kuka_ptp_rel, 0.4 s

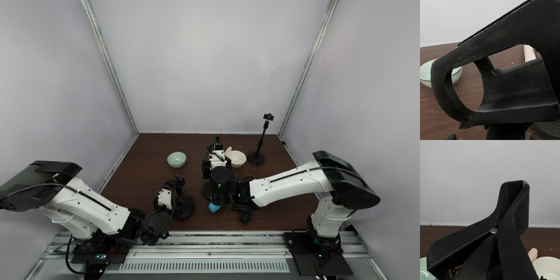R joints 81 102 62 39 78 3, 225 -18 266, 100 6 0, 6 -100 -1, 60. L joints -94 84 20 33 -74 -28, 146 136 132, 94 -29 -15, -30 -95 -3, 55. Camera -187 11 670, 79 -2 -62, -1 -100 2

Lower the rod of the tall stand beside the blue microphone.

R: PTP_REL {A1 0.04, A2 0.00, A3 -0.17, A4 0.39, A5 0.02, A6 -0.51}
R: GRIP(2.1)
L: PTP_REL {A1 -0.21, A2 -0.27, A3 0.36, A4 -1.22, A5 -0.11, A6 -0.41}
